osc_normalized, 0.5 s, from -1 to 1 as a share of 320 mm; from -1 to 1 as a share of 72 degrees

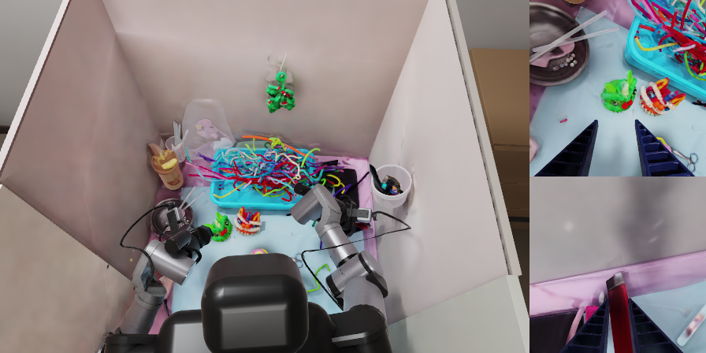R 403 -388 34, -4 -72 -69, -96 21 -17, 22. L 380 139 148, 56 -16 -81, 24 -91 35, 45. Camera -20 -38 1319, 44 -2 -90, -7 -100 -1

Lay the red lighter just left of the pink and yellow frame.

[-0.001, 0.000, 0.078, 0.000, 0.000, 0.000, 1.00, 0.000, 0.000, 0.000, 0.000, 0.000, 0.000, 0.14]
